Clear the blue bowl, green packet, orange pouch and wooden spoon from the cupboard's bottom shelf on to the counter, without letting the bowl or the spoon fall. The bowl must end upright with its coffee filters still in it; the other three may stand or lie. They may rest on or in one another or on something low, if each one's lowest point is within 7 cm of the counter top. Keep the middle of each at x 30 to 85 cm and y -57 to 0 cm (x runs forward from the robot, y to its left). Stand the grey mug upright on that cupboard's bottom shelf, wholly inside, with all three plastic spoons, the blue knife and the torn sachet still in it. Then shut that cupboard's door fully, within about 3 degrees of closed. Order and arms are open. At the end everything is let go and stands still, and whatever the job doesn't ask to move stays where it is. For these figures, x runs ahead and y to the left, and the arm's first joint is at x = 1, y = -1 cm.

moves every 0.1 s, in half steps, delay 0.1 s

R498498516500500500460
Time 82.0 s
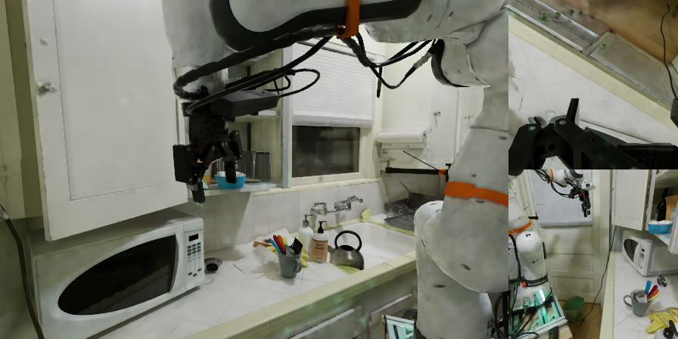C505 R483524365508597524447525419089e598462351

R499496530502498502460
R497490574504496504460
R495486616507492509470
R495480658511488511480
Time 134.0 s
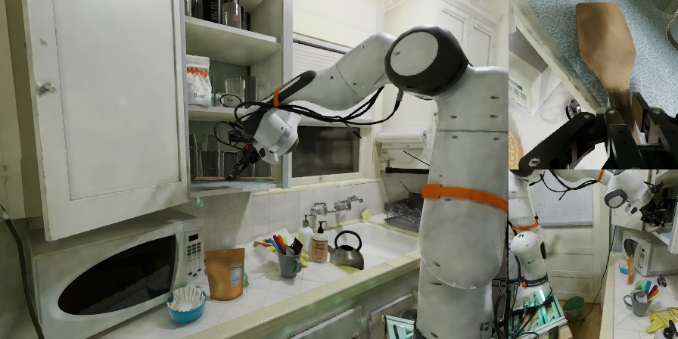C505 R480530477434567533518471594020e592462367

R603504325499450510490
R599510331497444512490
R580538355495448508490
R562562377496454504490
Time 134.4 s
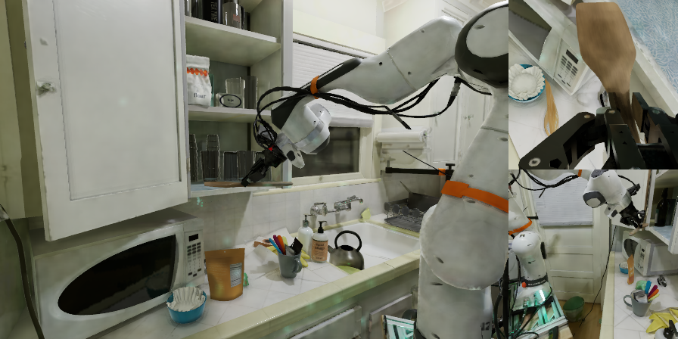C505 R495534456427566515496473596020e609462357

R539604413498466496490
R518636443499474490490
R505658466499478486490
R499668486500482484490
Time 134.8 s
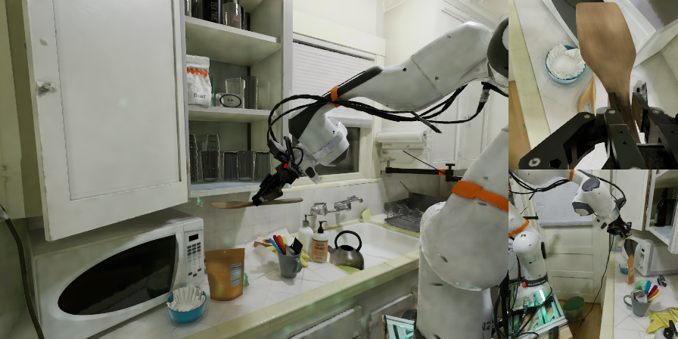C505 R500554444429570503481477595020e612463358

R496674502504486484490
R493678511505490486490
R492680515507492491490
R494682520509492493490
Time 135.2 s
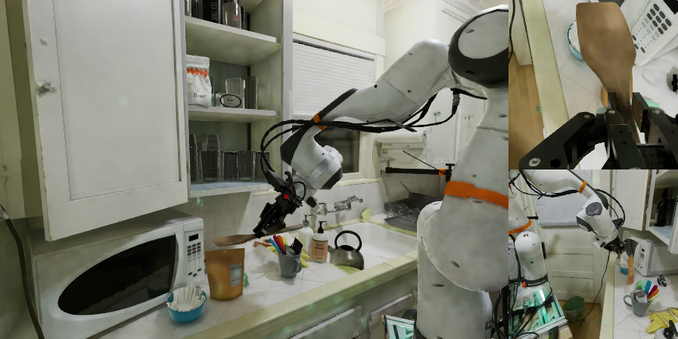C505 R500576440432573498476479595020e601462366

R493682527512494499490
R489682535513496507490
R482674538515496513490
R480670544516496518490
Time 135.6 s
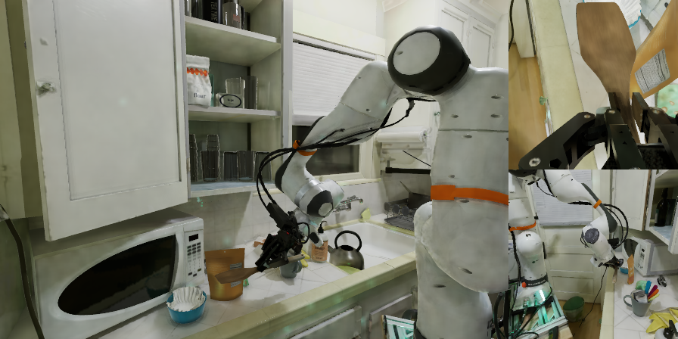C505 R502601438430572498475478594020e581464377

R481644548515498513490
R483622549513498509490
R485590547512498505490
R482568542510500503490
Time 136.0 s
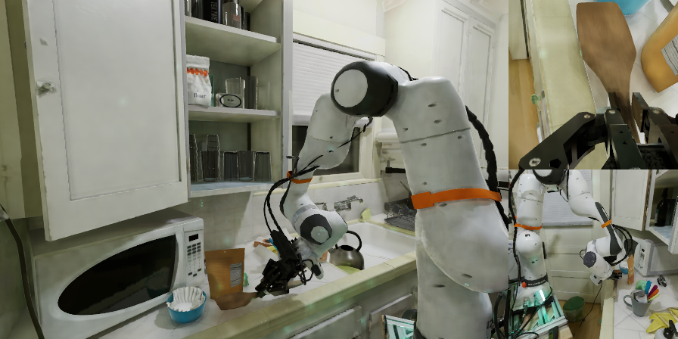C505 R501620439427568499475474593020e562471386

R482542536510500503490
R483524532508500503490
R483512527508500505490
R484506525508500505490
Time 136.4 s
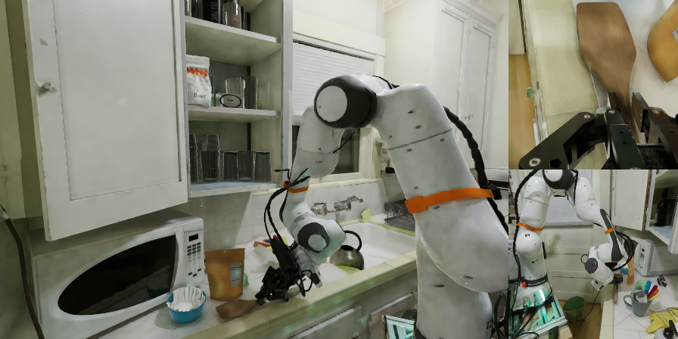C505 R501625441427569500474473593020e556475389

R484504523508500505525
R486504523508500505525
R488506519506500503525
R495508514504500502517
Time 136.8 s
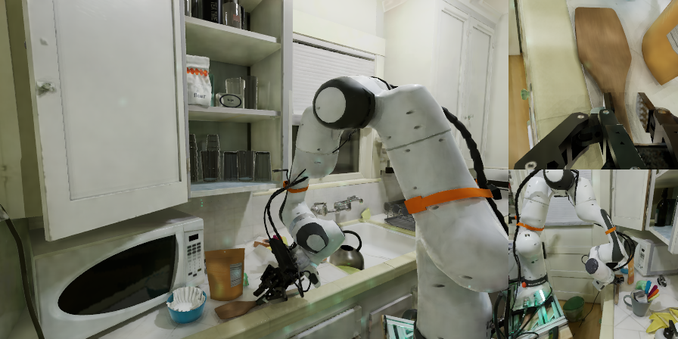C505 R499624443426567502475470592042e555476389

R497508508502500500506
R500504502
hold
hold
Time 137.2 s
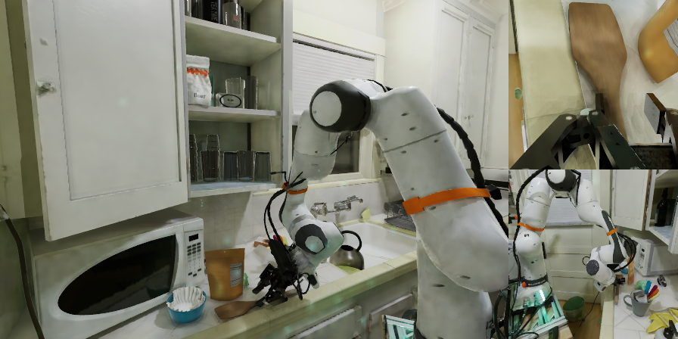C505 R499626444426567502475469592045e555477390

R500496498
hold
hold
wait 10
R502500496
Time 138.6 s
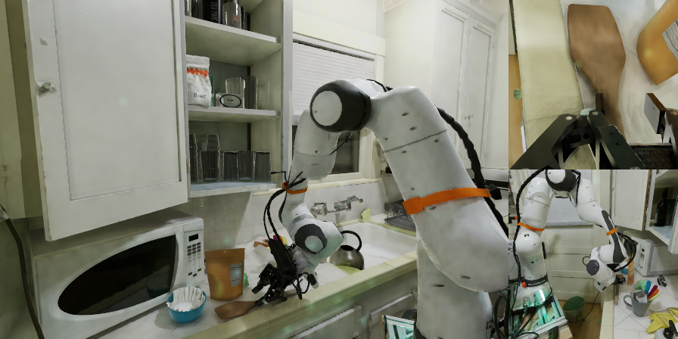C505 R499625444426567502475469592045e555476390

R504502496
R504502496
R502502498
R502500498
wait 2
R502486500
R504474500
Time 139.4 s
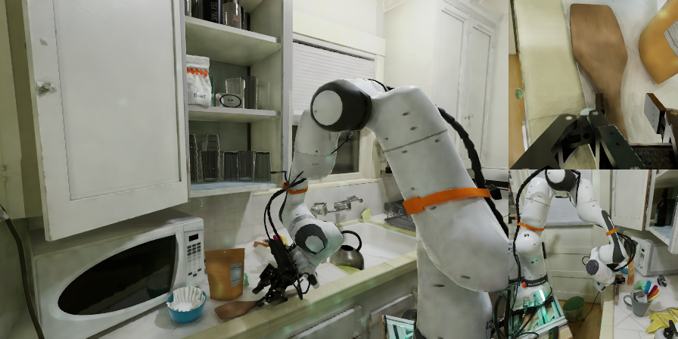C505 R499625444426567502475469592045e556476390

R512442499
R518414498
R540396502496500504500
R556390507493500505500
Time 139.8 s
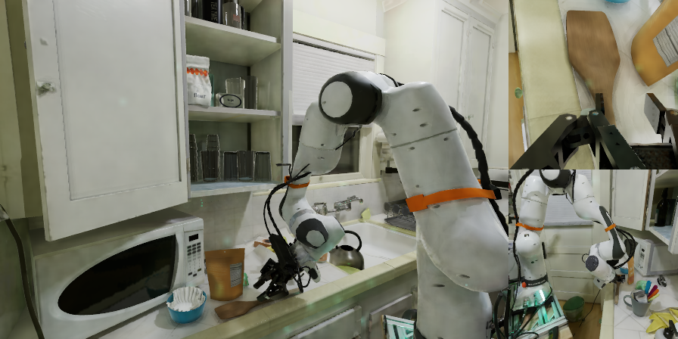C505 R501617444427568503475469592045e563471387

R593410519487502511540
R622434530483504514540
R647456538480506518540
R659468542478506520531
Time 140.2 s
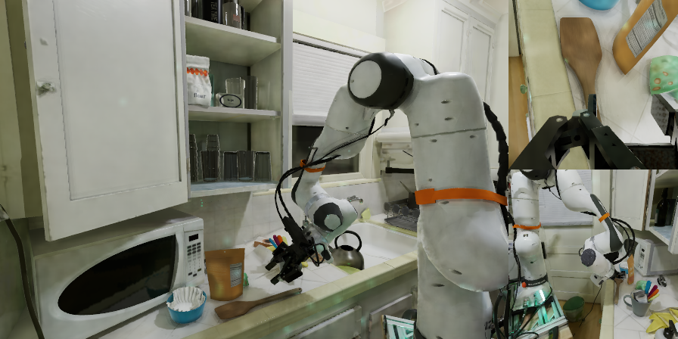C505 R516606450424565501478473594067e577466385

R658480549476510522522
R653486557474514524512
R642506574473526526500
R633526595473536526500
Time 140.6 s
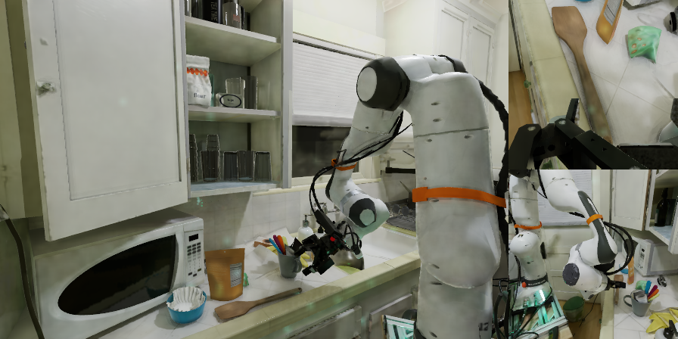C505 R543602459416554505493480598089e583467392

R613556617471554525500
R593578636471568527500
R565592635475574526500
R542600627478572524500
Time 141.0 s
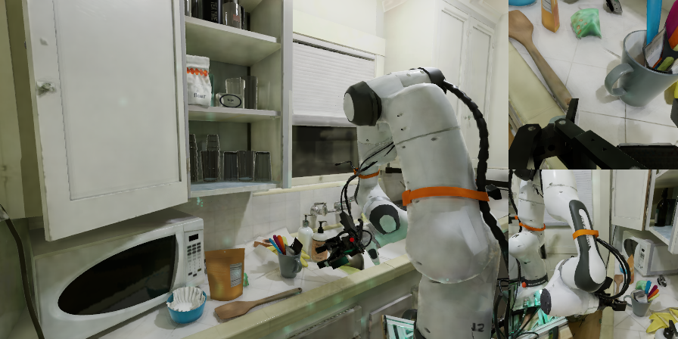C505 R557608478416545532532491594089e579474404

R521586598482556520500
R509566575486540517500
R505542551491522511500
R505522535495510510500
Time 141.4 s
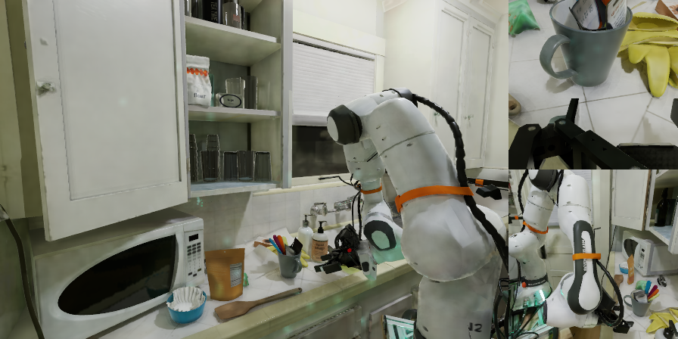C505 R559617486423543547551499586089e574481412

R506510525497504508500
R506506521499502508500
R504506517499500506500
R503508514499500506500
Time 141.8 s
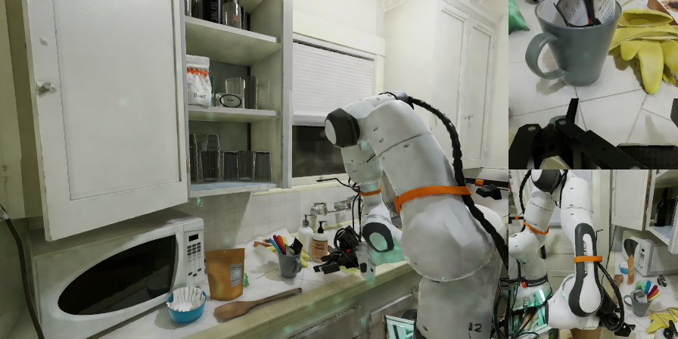C505 R559617488423542548552499585089e574483414

R501510512
R499510508
R500508504
hold
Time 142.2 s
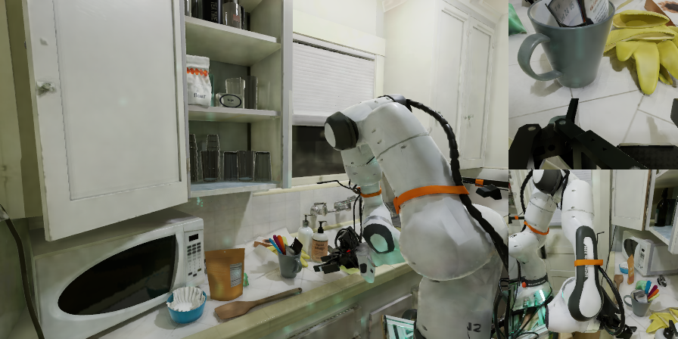C505 R559618489422541547552501585089e574484416

hold
R500496500
R500494500
R500494498
R500494498
R500494498
R500496498
R500494498
R500496498
R489500505
R477504512
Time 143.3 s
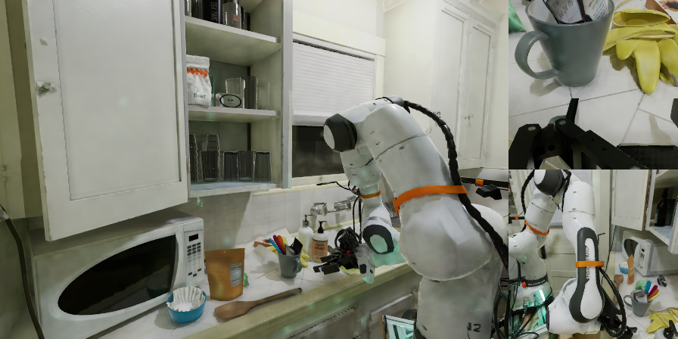C505 R559619489422541547552501585089e573485416

R457514524
R441524532500502500500
R433530528498504498500
R434538520496504496500
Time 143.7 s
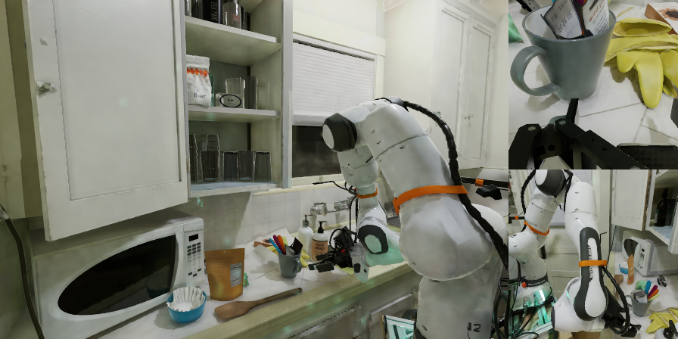C505 R552618493421537549553501585089e572485416

R442538500495504493500
R451534489495504493500
R458528482497504494500
R458524478497502494500
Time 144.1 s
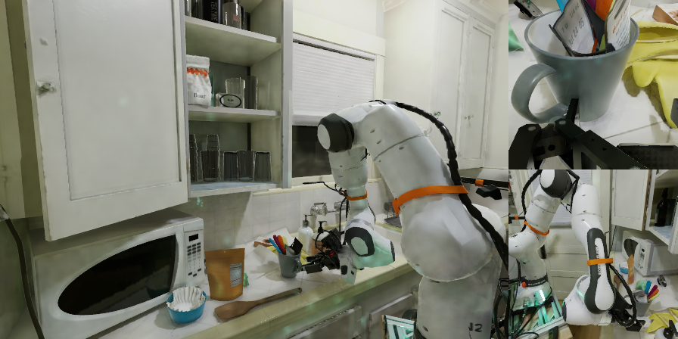C505 R544620493422538550555502584089e568486416

R456520476499500494500
R454516473499498494500
R450512477501492492500
R450512481501488492500
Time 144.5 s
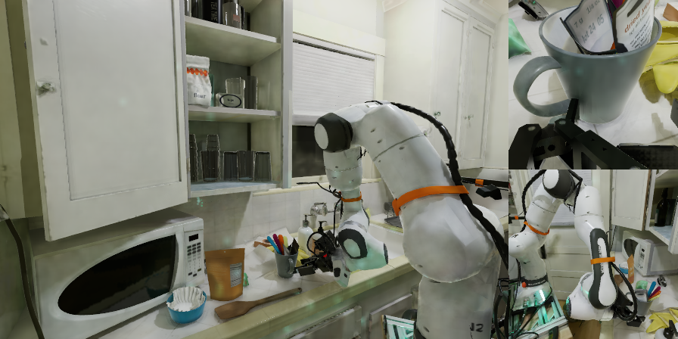C505 R537621491422538549554503584089e566486414

R449510489501484492500
R448510499501480492500
R451512503501476492500
R457514504501476492500
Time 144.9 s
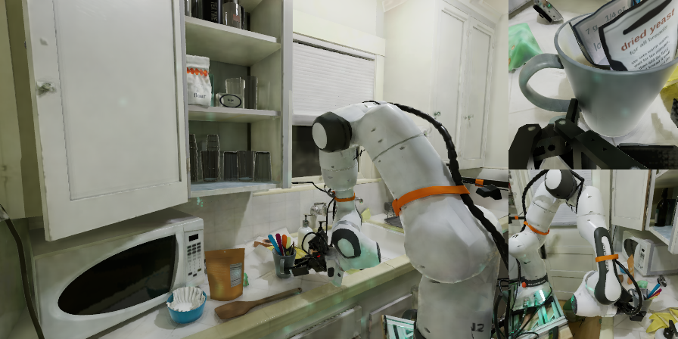C505 R529620490418537544549502587089e564486414

R472520503499482492500
R484526500497488492500
R492528499497492492500
R496528498495494491500
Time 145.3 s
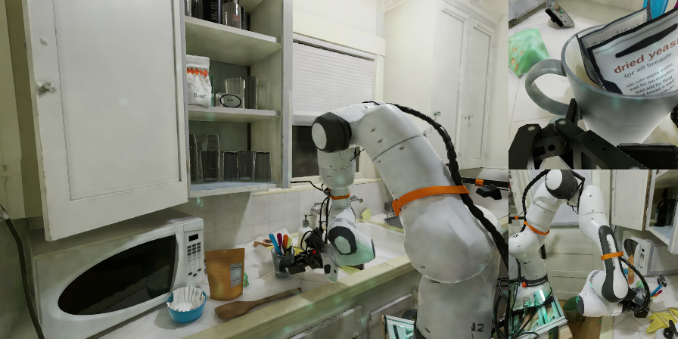C505 R526619491416537540544501590089e564487414

R496528496495494491500
R496528496495494491500
R496526496497496494500
R496520498
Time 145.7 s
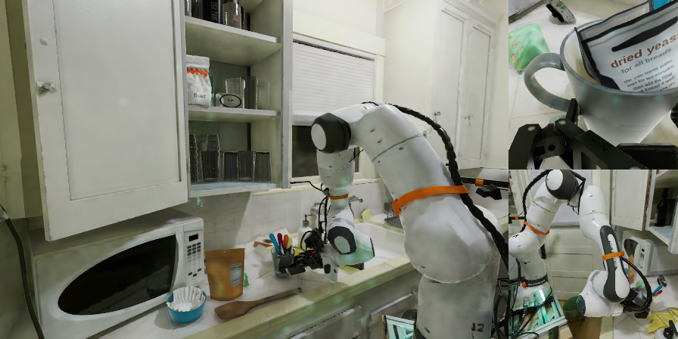C505 R526621491417540539542501591089e563487414

R496512498
hold
hold
R502492502
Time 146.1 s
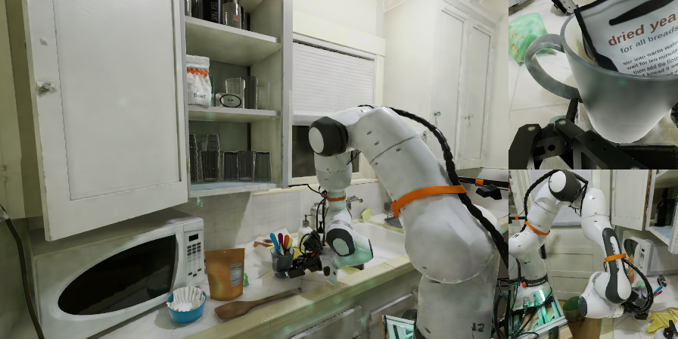C505 R526623490417541537542501591089e562489415

R502492500
R502492500
R502492500
R502492500
R502492500
R502492500
R502492500
R502494500
R504496498
R504498498
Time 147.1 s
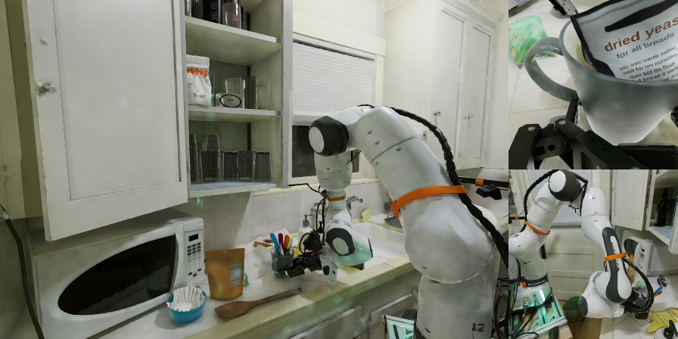C505 R525622491417540538542501591089e562489415

R504500496
R502502496
R503502494
R500500496
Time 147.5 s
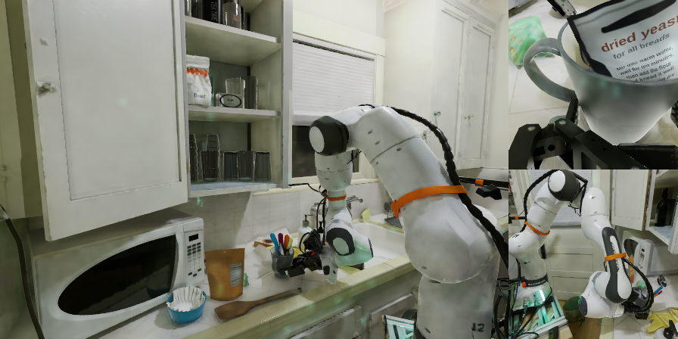C505 R526623491417540538542501591089e563488415

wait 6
R494500501
R486498503
R486498503
R488500503
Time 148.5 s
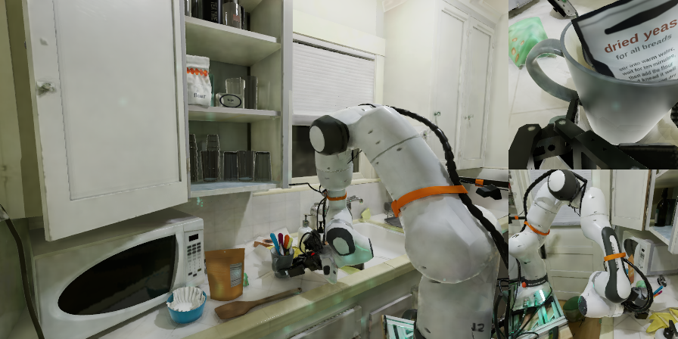C505 R525622490417540538542501591089e563488415

R492502503
R494502503
R494504503500500498460
R494502503500500498460
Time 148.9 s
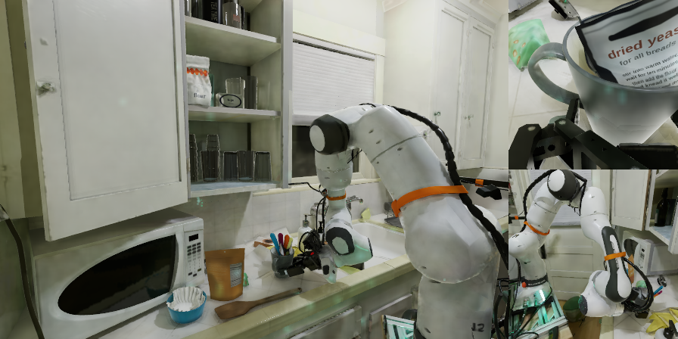C505 R525622490417540538542501591087e563488414

R494502503500500498460
R494502503500500500460
R494496503500500500460
R496490504500500500460
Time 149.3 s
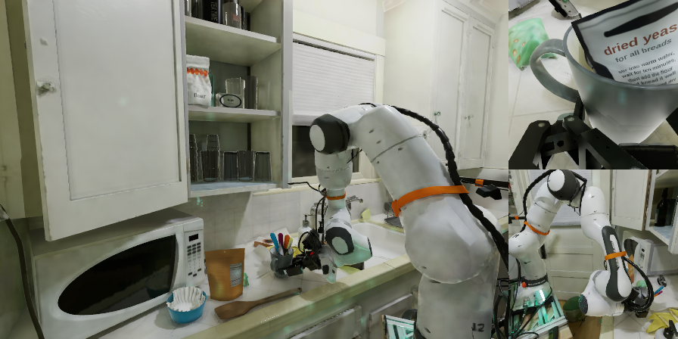C505 R525622490417541538542501591079e563487414

R496476504
R498460504
R498454504
R498450504
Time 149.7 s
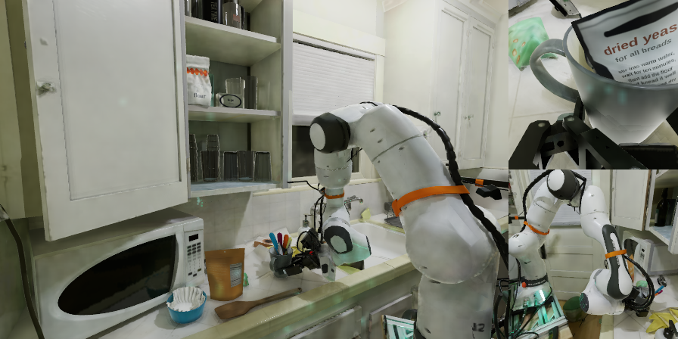C505 R524621491418542538542500591079e563486413

R502458500
R504468496
R505476492
R505480492
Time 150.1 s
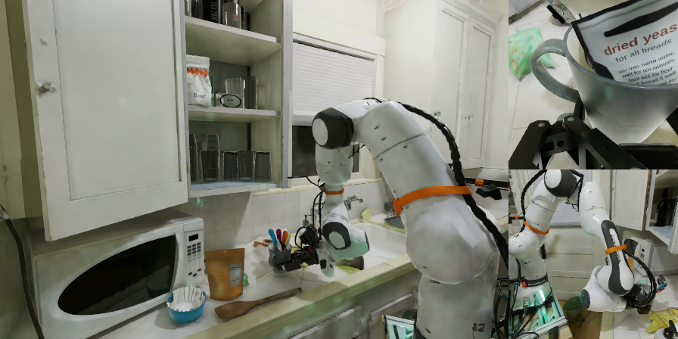C505 R524618492418542538542500591079e564484411

R505480494
R504480496
R504482498
R502488498
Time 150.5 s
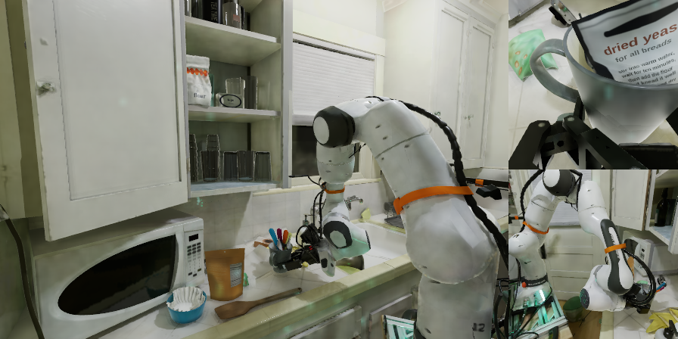C505 R524616491417542538542501591079e565483411

R498494498
hold
hold
hold
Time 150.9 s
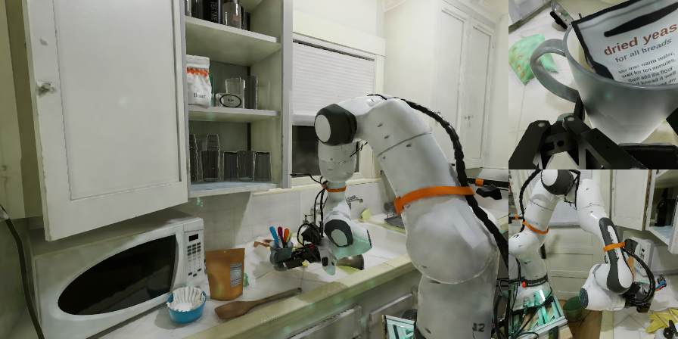C505 R524615491417541538542501591079e565483410

R500504502
R500504502
R502504502
R502506502
R500506502
R500506502
R499492494
R497480486500496500490
R494442463500490500490
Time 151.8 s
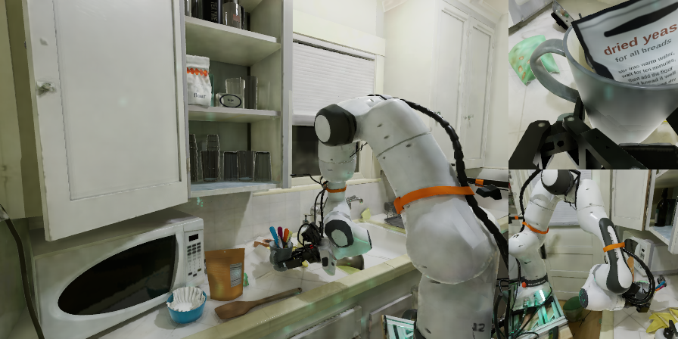C505 R524615490417541537541501591079e566481409

R490404441500486500490
R485356426502484502490
R482324420502484500490
R479304426502486500490
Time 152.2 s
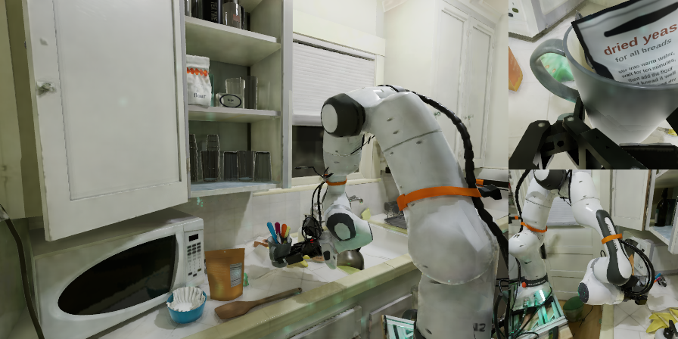C505 R521600481413541527530502595079e574473398

R477292431502486500490
R473290443502488500490
R472292453502488500490
R470296461502488500490
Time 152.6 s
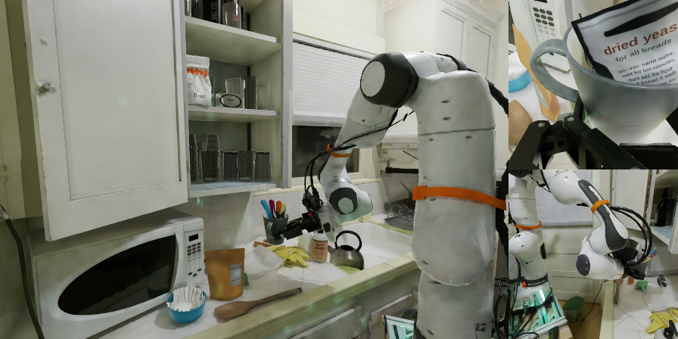C505 R516575475410540519522502598079e588464381

R467300467502488498490
R466302473504490498490
R464302480504490498490
R450312497504494498490
